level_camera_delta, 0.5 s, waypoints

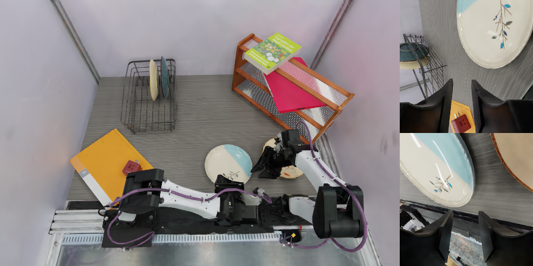R 218 912 364, -49 85 20, 76 53 -38, 37. L 67 860 310, 18 51 84, 13 84 -53, 23. Camera 980, -2 85 52, 100 2 0

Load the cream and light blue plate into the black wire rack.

R500500500500500500501 L508536469517508523501
